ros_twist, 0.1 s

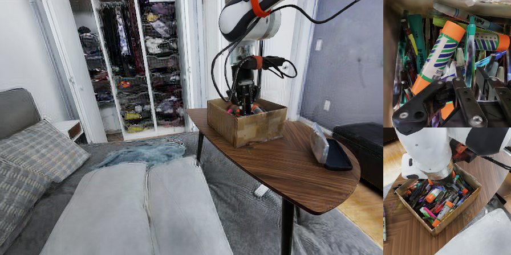R 607 88 85, -20 -2 -98, -12 99 1, 24. Camera 47 463 315, 88 -26 -40, -31 -95 -4

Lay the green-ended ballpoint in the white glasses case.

twist: {linear: {x: -0.004, y: 0.001, z: -0.001}, angular: {x: 0.00, y: 0.00, z: 0.00}}
gripper: {position: 0.024}
